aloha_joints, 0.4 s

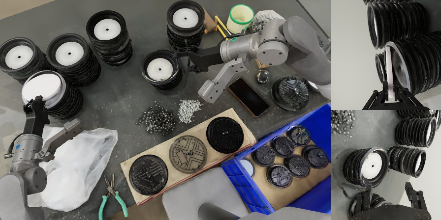R joints 80 35 -59 -90 -11 3 66, 556 -25 236, 50 55 -67, 45 49 74, 63. L joints -55 73 52 -86 9 -3 -23, 636 411 198, 93 -20 -32, -31 6 -95, 10. Camera 267 159 790, 30 -12 -95, -41 -91 -1
[-0.966, 1.278, 0.909, -1.497, 0.155, -0.047, -0.397, 0.13, 1.394, 0.617, -1.026, -1.573, -0.195, 0.051, 1.153, 0.87]

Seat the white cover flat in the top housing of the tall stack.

[-1.087, 1.224, 0.905, -1.452, 0.169, -0.038, -0.680, 0.34, 1.394, 0.617, -1.026, -1.573, -0.195, 0.051, 1.153, 0.86]
